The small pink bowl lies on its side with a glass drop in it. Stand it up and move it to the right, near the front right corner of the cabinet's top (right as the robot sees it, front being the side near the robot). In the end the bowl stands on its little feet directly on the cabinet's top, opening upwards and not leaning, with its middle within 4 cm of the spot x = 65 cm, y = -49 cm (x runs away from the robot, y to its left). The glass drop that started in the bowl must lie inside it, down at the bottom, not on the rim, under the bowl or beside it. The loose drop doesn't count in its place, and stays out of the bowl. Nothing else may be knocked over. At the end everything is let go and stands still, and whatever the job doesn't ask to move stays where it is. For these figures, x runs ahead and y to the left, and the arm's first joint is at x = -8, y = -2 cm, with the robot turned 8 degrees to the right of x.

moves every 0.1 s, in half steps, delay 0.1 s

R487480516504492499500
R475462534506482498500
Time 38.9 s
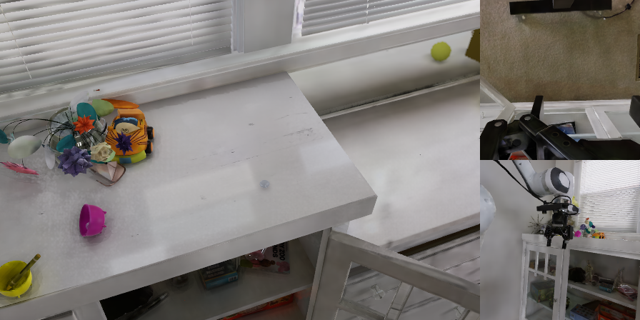C546 R503706288504599488406500467088e538601188

R455432562512468497500
R439410585515458494500
R428404600515454494500
R422406606514452493500
R431422601512456492500
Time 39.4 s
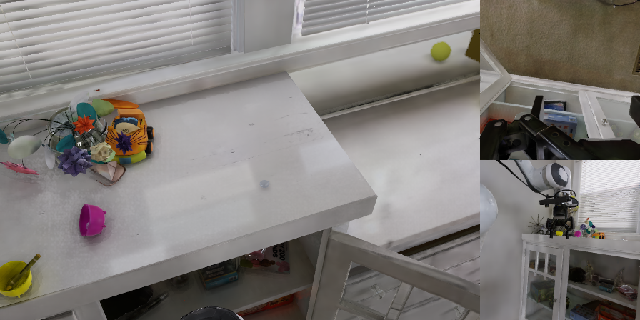C546 R492692301506600501416505447088e536600192

R438436593509460492500
R445446586506464491500
R462462565504474492500
R461464563504474492500
R459462567504472492500
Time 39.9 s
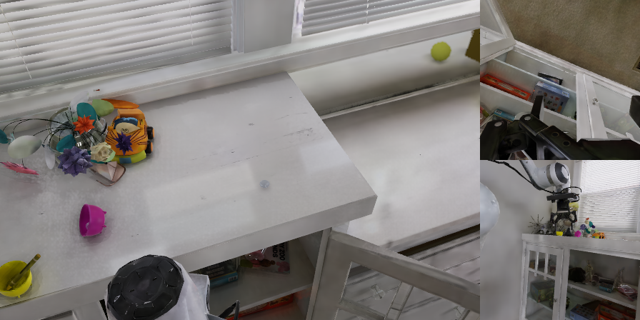C546 R482683314507599509428512431088e531600201

R450456575507470493500
R460464561505476494500
R456466566505474494500
R452468571507472493500
R446464580510470493500
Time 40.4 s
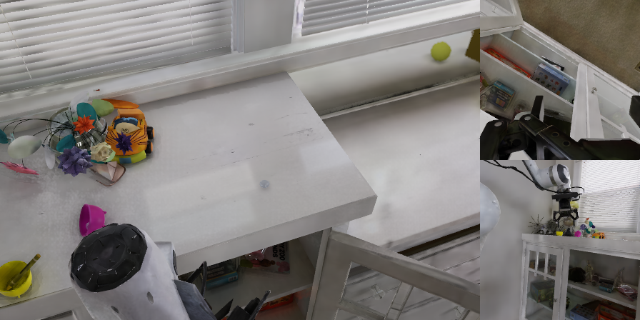C546 R474677324507599516440517421088e527600209

R456472566508476494500
R452474571509474496500
R446474578509472496500
R440470587511468495500
R450476573509476496500
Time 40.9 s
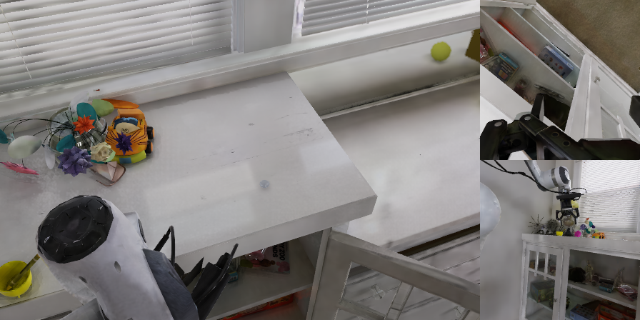C546 R465672335506597522454522414088e523601217

R448478577509474496500
R444478582511472495500
R438476590512470497500
R450480575509476496500
R446482578509474496500
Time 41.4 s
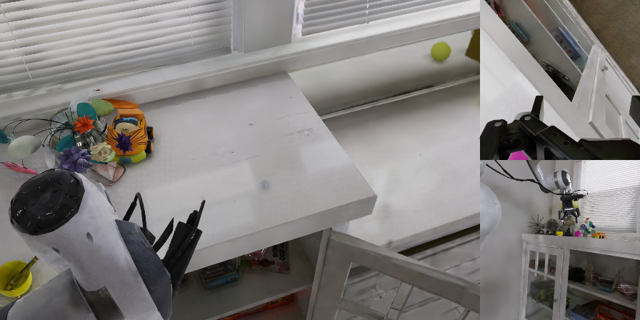C546 R456669346504596528468528409088e518604225

R443482583511472495500
R437480592514468495500
R448484577511476498500
R445488579511476498500
R443488583512472497500
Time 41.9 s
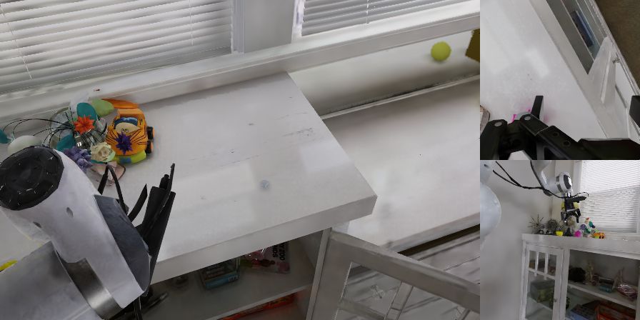C546 R448668358500594534482533407088e512609234

R435486590514470495500
R446488578511476498500
R449490574509478496500
R454490570509478496500
R457488565511480498500
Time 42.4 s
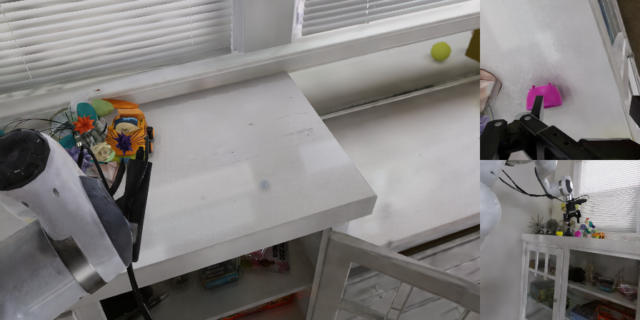C546 R439667368497592539497539408088e508614242

R462490558509482499500
R471490546506486498500
R475490541506488498500
R477492537504488499500
R479492533504490499500
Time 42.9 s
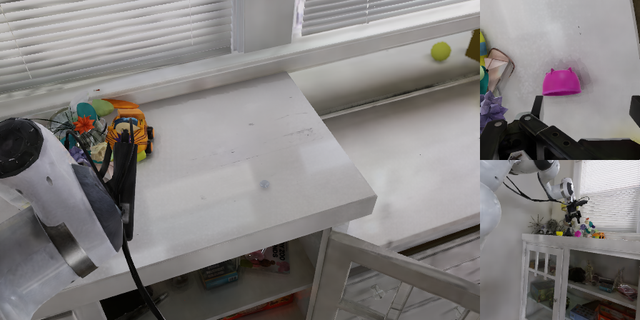C546 R434666375494591541504542409088e504619247

R481494532504490499500
R481494530504490499500
R483494528503492498500
R485494527503492498500
R489494522502494499500
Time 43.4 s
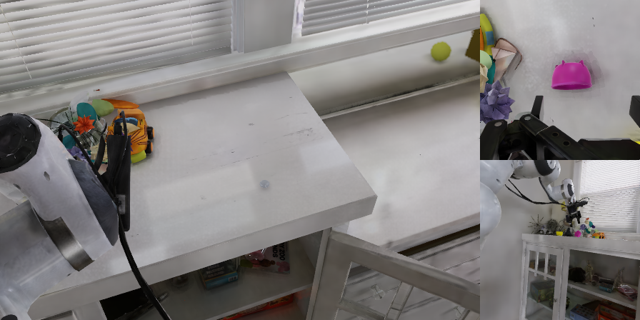C546 R432666378493590543508543410088e503622250

R492496517
R496494512
R500494510
R500494507
R500496507
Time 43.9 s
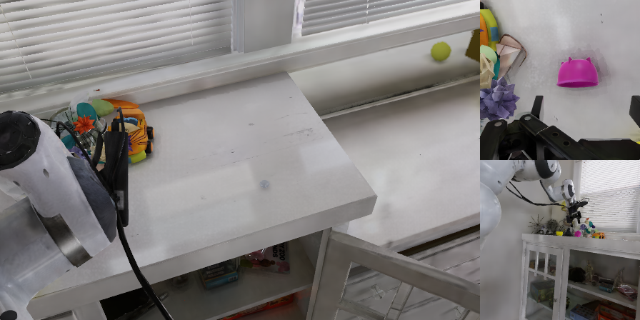C546 R431666379492590543509544411088e502624252

R500498507
R500498507
R501500504
hold
hold
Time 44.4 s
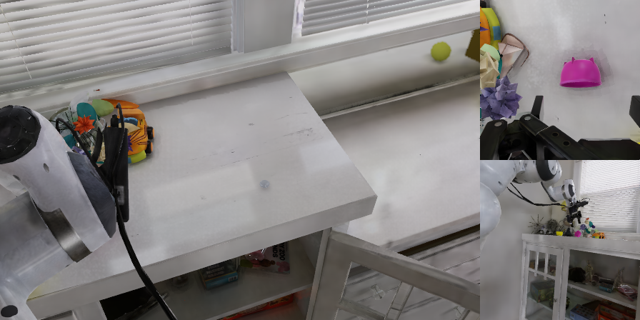C546 R431665380492590543510544410088e502625253

hold
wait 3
R493528507
R487554516499504503500
R485554517
R483568528
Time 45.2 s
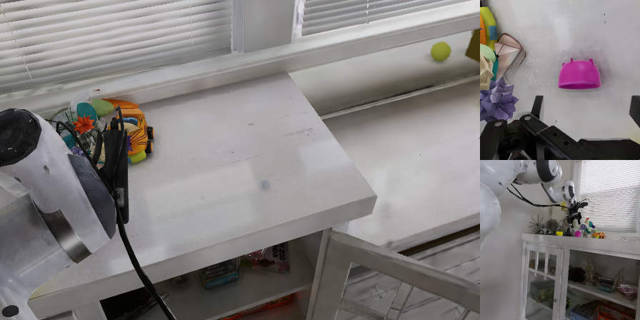C546 R430670381493591542510542410088e501627254

R483574536503504505500
R485562535503504505500
R488550532505504504500
R490536528505504504500
R490518521505506504482
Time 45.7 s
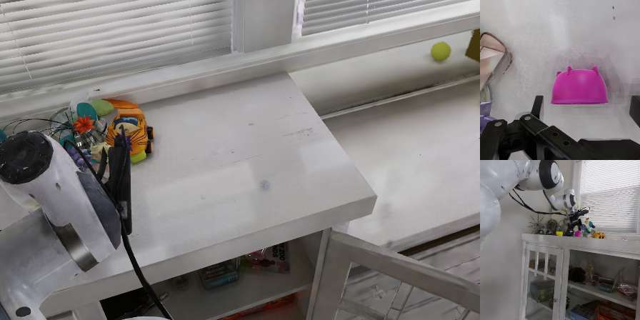C546 R428682385492591541511542410088e499631258

R492506517505506504482
R495498513505506504486
R493496512505504504495
R494496509505504504500
R494498509505504504500
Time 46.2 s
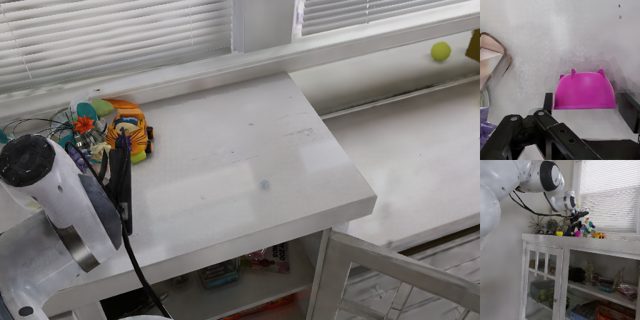C546 R428683386492591542510542410070e499632258

R496500508502504503500
R498502504
hold
hold
hold
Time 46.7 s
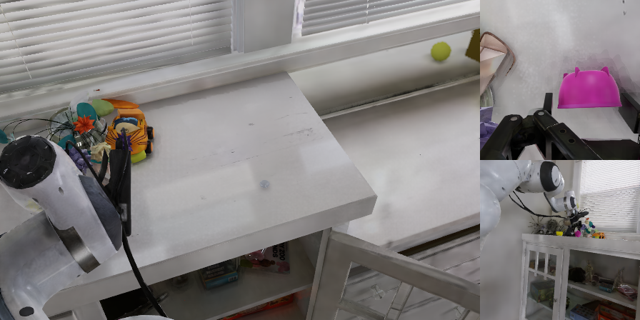C546 R428683387491590543508543410070e499633259

R500498500500500500460
R500500500500500500460
R499500498500500500460
R499500498500500500460
R499502498500500500460
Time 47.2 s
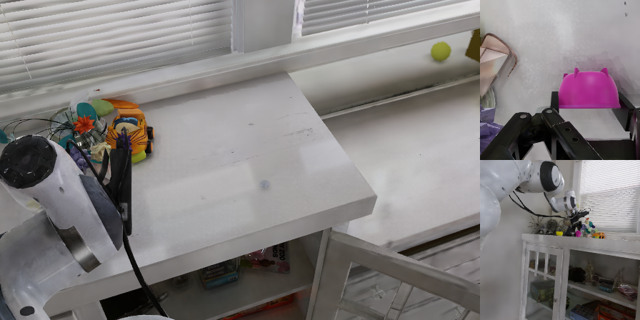C546 R428683387491590543508544410059e499633259

R499502498500500500460
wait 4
R503486491500506510490
R506472484500512517490
R522460468500520529490
R541454453499524537490
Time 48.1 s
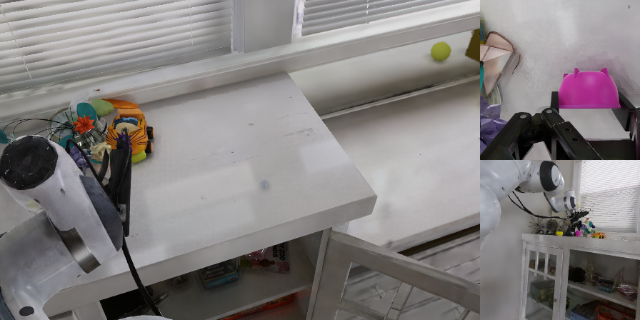C546 R426680388487588546500546411059e500630257

R550462446497520531490
R552476445495514521490
R542490445495508513490
R528498449495506511490
R524502454496504508490
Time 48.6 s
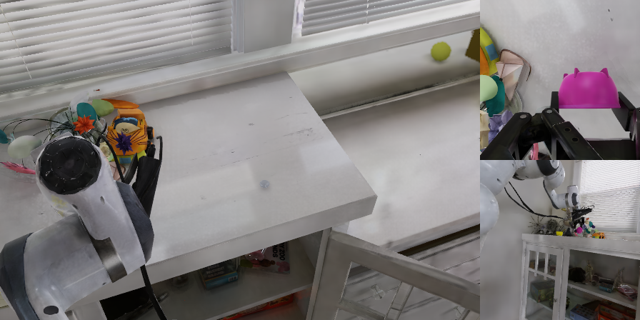C546 R433675386479585548484545412059e506622251

R522500458496504508490
R518498463497502507490
R514498467
R509498470
R505498472
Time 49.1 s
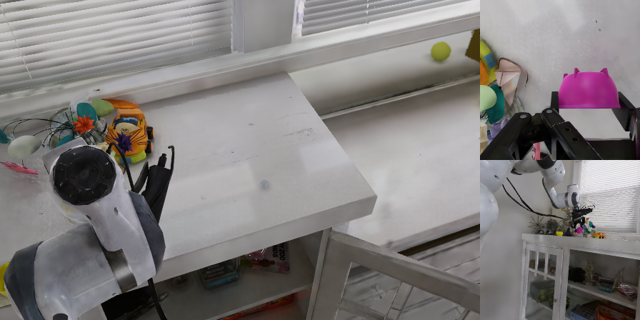C546 R435675384478585548480545413059e508618248

R504498473
R505498475
R504498478
R504498485
R503500491
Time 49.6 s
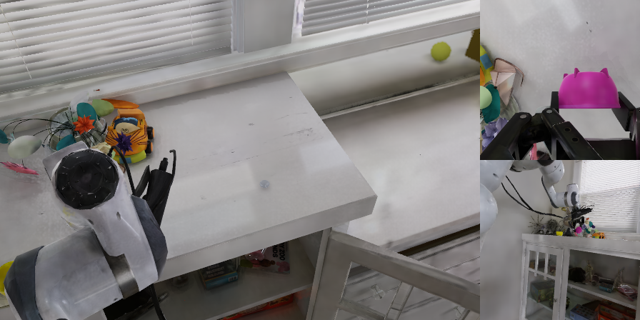C546 R435675381477585547480544412059e509617247

hold
hold
R498502504
R499502506
R499500506
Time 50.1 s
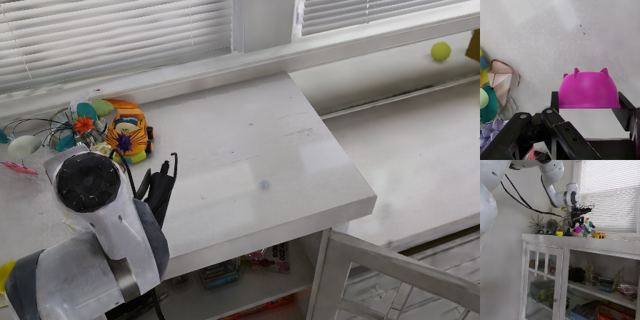C546 R436675380477585547480543412059e510616246

R499500506
R496500505
R496500505
R496500505
R496500505
R503500508500504507490
R510500510500508514490
R527502515500514522490
R543504517501518526490
R563506518500520529490
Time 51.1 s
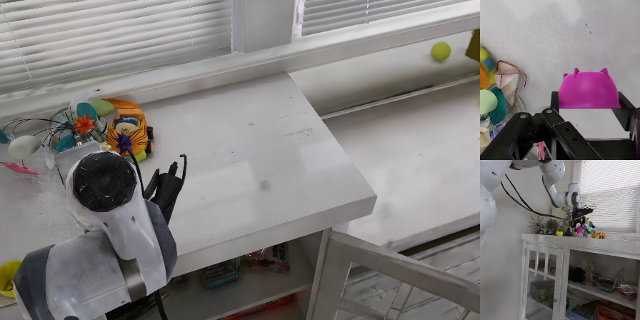C546 R438674383471582549471541414059e512616246

R576502516500520529490
R587500514499518527490
R593496512500516524490
R579496506499512520490
R578498505500510517490
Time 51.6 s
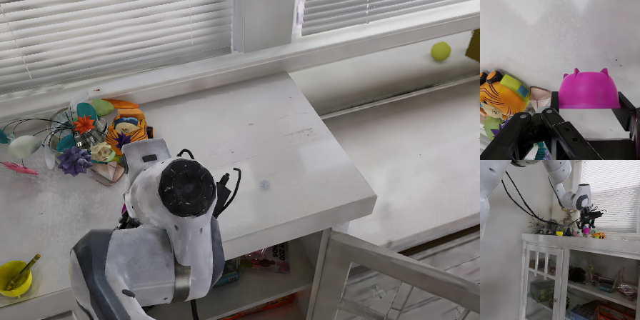C546 R453675391462575554453535419059e518615247

R577498506501510519490
R579498509501510519490
R584498513501510519490
R586498516501510519490
R583498516502510518490
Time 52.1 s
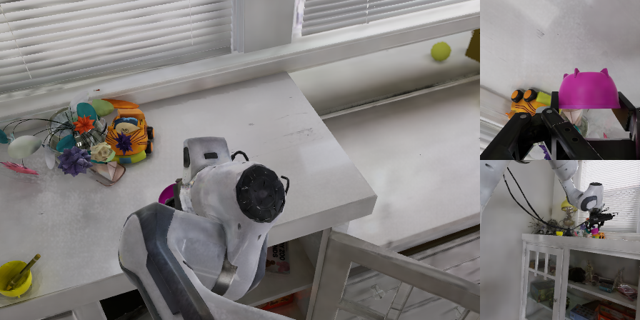C546 R469674396456569557443528423059e524614247

R583498519502510518490
R581500520502510521490
R578500522502508521490
R577502525502508521490
R578504526502506521490
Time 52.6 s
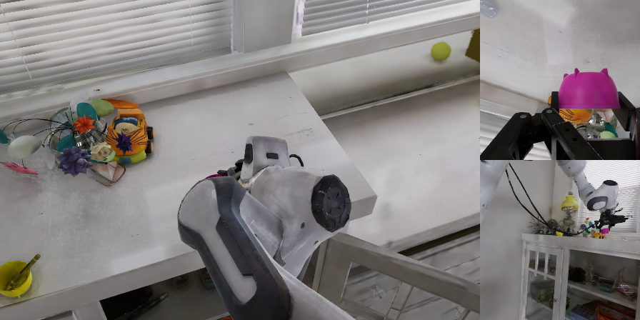C546 R488674402452561563434521428059e530614248

R575502529502506521490
R546500522501502516490
R546494524502500518490
R549492529504500519490
R561490533504502524490
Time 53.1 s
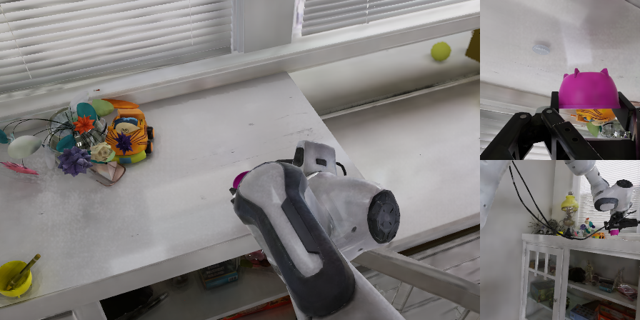C546 R502675405450555567428515433059e536615250

R575490539505504525490
R579492541506504527490
R564492537505502525490
R562490538506502527490
R561490540509502530490
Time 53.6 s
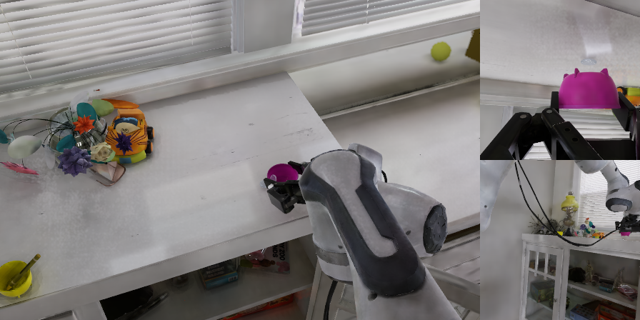C546 R519675410447546571422506438059e543618253

R543488534510500525490
R546490532511500527490
R549488532512500528490
R551488533514500534490
R555488531516500535490
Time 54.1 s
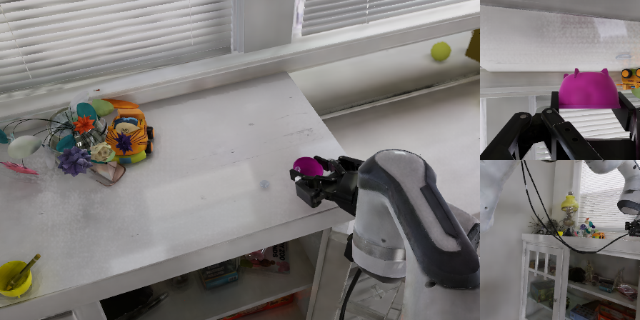C546 R531674415443532576419495441059e550623255

R549488529518500536490
R542488527519500535490
R533488524521498534490
R526486521523498533490
R512496521507496510490
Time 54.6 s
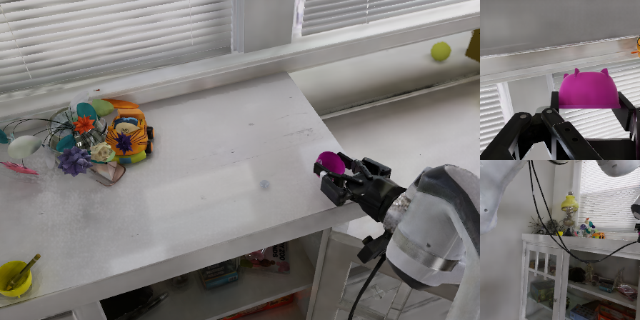C546 R541673418441511580420484442059e557628258

R502506521491496487490
R486508522480494470490
R479512522470496460490
R475514520469498461490
R479514515471500464490
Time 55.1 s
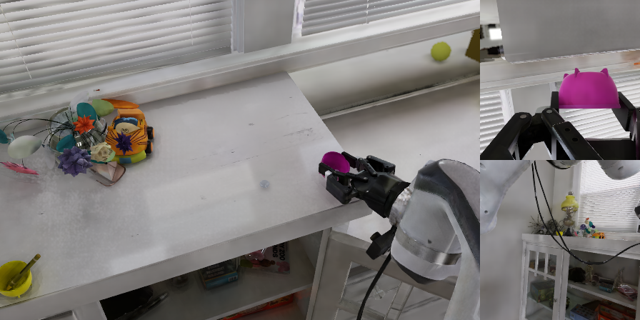C546 R542677421442527577419491441059e556630260

R483514511474502469490
R492510506480502477490
R495512503481502479490
R497516502481502479490
R497516502481502479490
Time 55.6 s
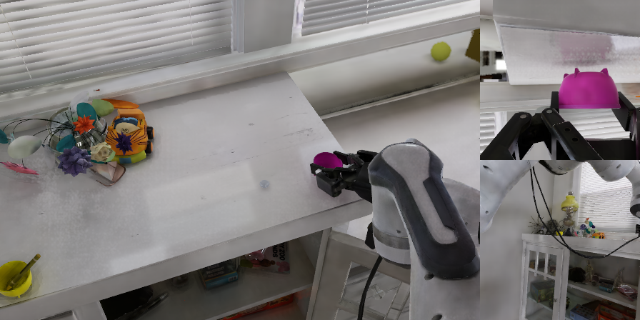C546 R540680422447544573419498442059e550630263

R494510502484502484490
R494502502489502491490
R496502501492502496490
R498500501493502497490
R498500501493502497490
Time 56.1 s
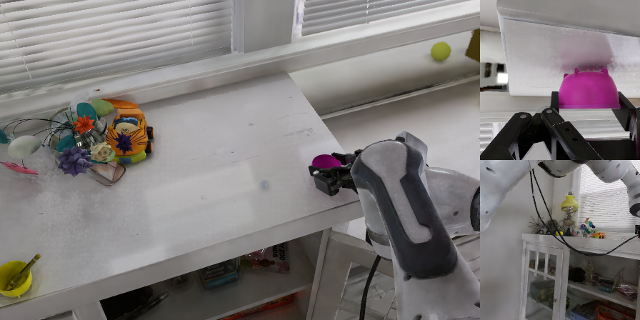C546 R539681422450549571419500442059e548630263

R497500499493502497490
R494502499
R494502499
R496502498
hold
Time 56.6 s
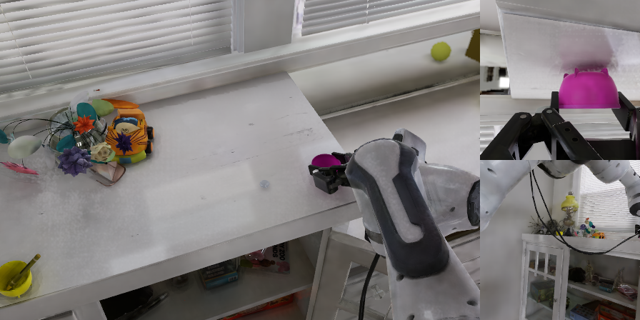C546 R539681423451552570418500443059e547630264

hold
hold
R501500497500500500530
R501500497500500500530
R501500497500500500530
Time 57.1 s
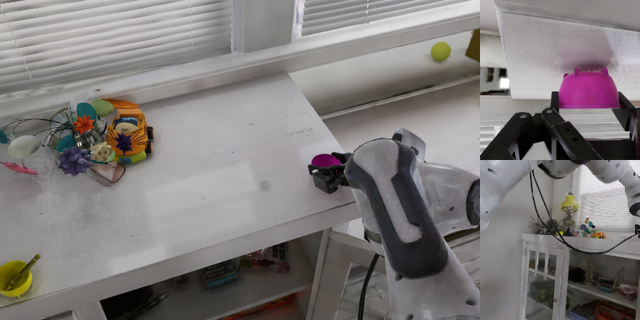C546 R539681423451552570418500443066e547630264

R498500497500498500522
R498500497500498500514
R498500497500500500505
hold
hold
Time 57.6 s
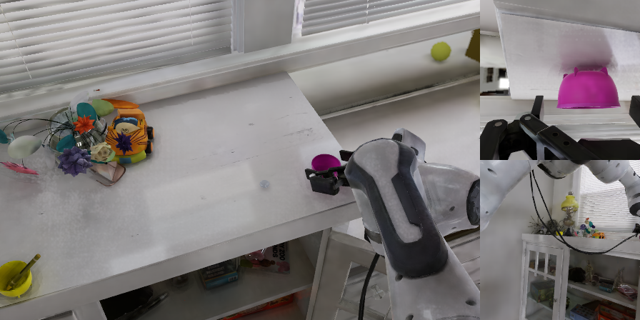C546 R539681423451552570418500443088e547630263

hold
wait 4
R515488480
R527478465
R528478464
R528476456
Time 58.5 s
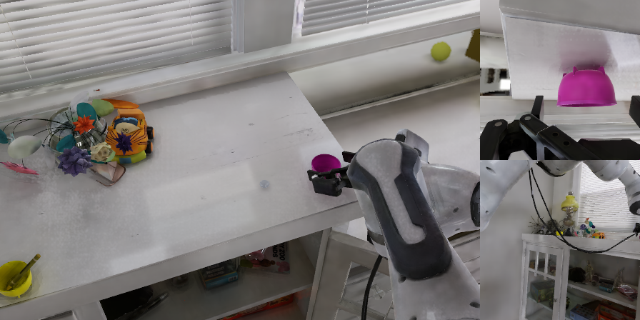C546 R542679420452553570417500444088e547628261

R521482457
R518486459
R514488464
R510490469
R508490476503494501500
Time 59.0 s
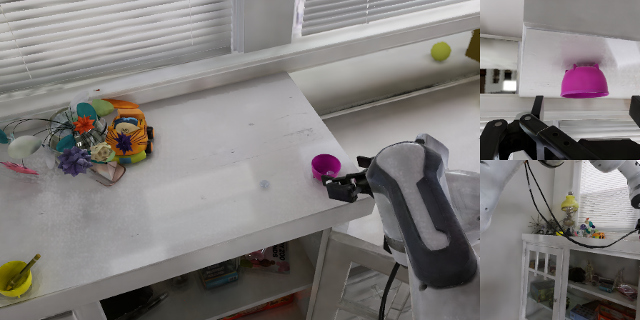C546 R546677414453553570417500445088e548623256

R505492479504494502500
R506490481504496502500
R506492481
R504492485
R500492490504496502500
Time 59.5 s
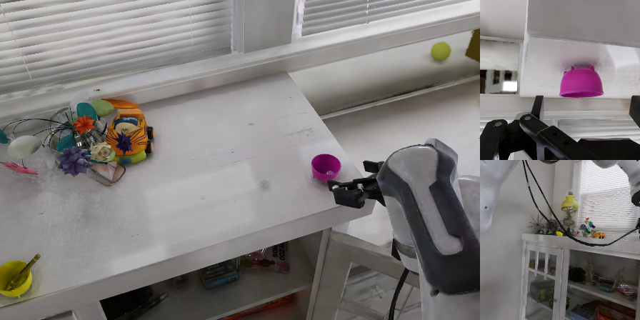C546 R548676410453554570417499444088e548620254

R498492494504496502500
R496492498506496501500
R496494498506496501500
R496494501506496501500
R497494502504496502500
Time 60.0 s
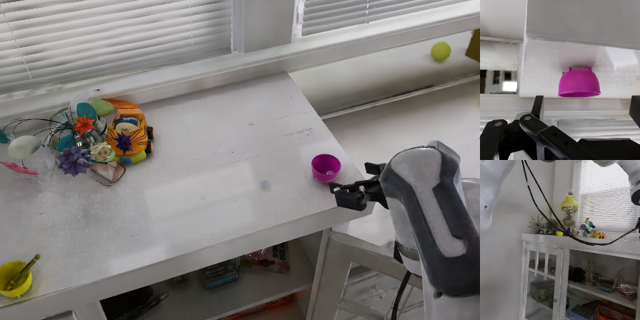C546 R548676409453553570417500444088e548619253

R498494501
R498494501
R499496503
R498496504
R498498504
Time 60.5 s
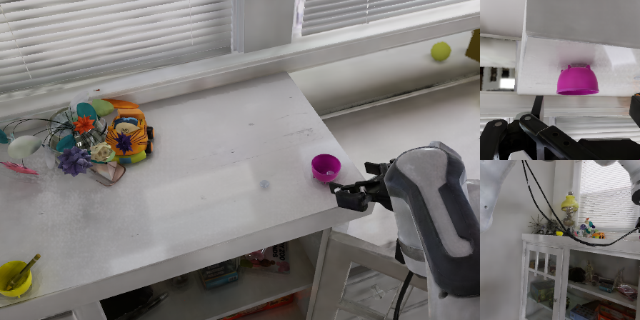C546 R548675409451552570418500443088e548619252

R498498504
R501498504
R502498503
R502498503
R502498503
R502498503
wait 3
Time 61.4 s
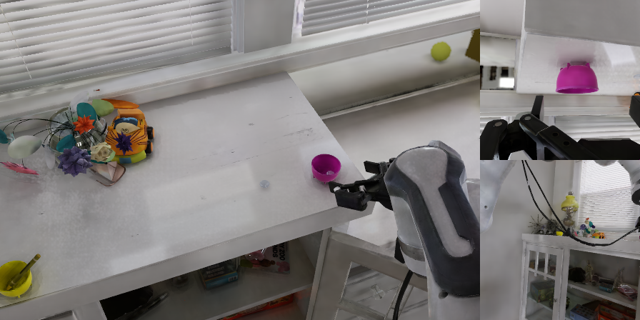C546 R548675409451552570418500443088e548619252

hold
hold
hold
hold
hold
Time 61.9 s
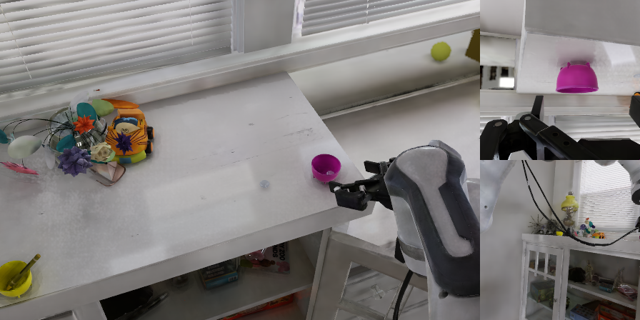C546 R548675409451552570418500443088e548619252

hold
hold
hold
hold
hold
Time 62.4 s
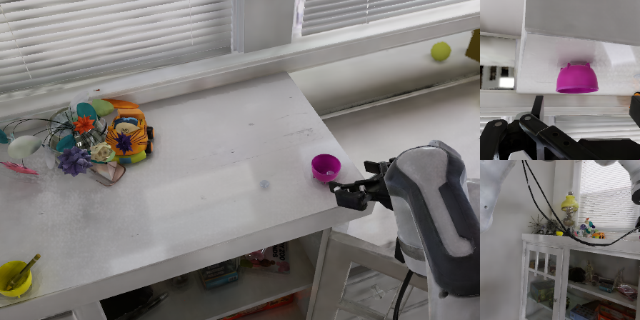C546 R548675409451552570418500443088e548619253

hold
hold
